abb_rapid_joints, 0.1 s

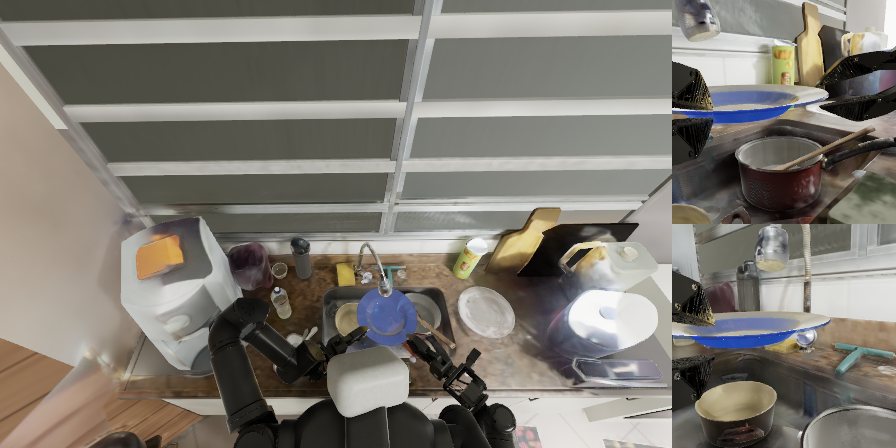R joints 38 -20 -29 -125 -123 49 -11, 339 -203 247, 75 63 -22, -17 -14 -98, 24. L joints 77 151 31 -137 13 43 50, 373 -49 244, 54 -81 -23, -13 19 -97, 5. Camera -40 46 1378, 63 1 -77, 0 -100 -2
T_ROB_R: MoveAbsJ [38.4,-20.2,-28.6,-124.9,-123.1,49.2,-11.0], vmax, fine, tool0;
T_ROB_R: g_MoveTo 24.4;
T_ROB_L: MoveAbsJ [76.6,150.7,30.6,-136.6,12.9,42.7,50.2], vmax, fine, tool0;
T_ROB_L: g_MoveTo 4.7;

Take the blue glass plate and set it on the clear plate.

T_ROB_R: MoveAbsJ [37.7,-20.4,-27.9,-124.8,-122.9,48.9,-11.3], vmax, fine, tool0;
T_ROB_R: g_MoveTo 24.2;
T_ROB_L: g_MoveTo 0.0;
